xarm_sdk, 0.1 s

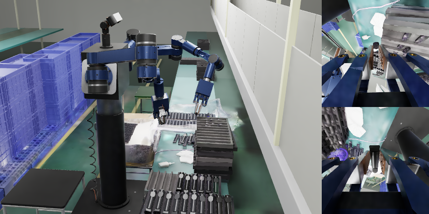R 254 -80 226, 1 44 -90, -95 -29 -15, 20. L 441 30 247, -25 -56 -79, 95 1 -31, 11. Camera 430 -1775 928, -10 93 -34, 99 11 0
right.set_servo_cartesian([253.7, -79.8, 226.4, -170.2, 24.6, -69.1])
right.set_gripper_position(228)
left.set_servo_cartesian([440.9, 29.7, 247.4, -158.5, 31.9, 102.2])
left.set_gripper_position(125)

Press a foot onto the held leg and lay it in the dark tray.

right.set_servo_cartesian([253.7, -79.8, 226.3, -170.2, 24.7, -69.1])
right.set_gripper_position(0)
left.set_servo_cartesian([385.7, 54.2, 252.7, -155.0, 23.4, 104.8])
left.set_gripper_position(58)
